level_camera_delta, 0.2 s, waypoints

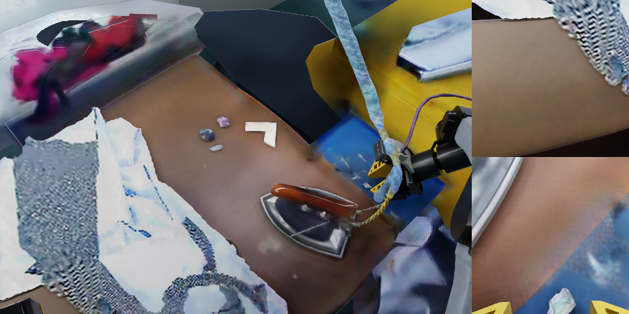R 301 780 478, -76 65 4, 7 3 100, 32. L -282 499 101, -16 88 44, 93 -1 36, 93. Camera 805, 0 82 57, 100 0 0

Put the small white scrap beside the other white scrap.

R494516504503500500499 L500500500
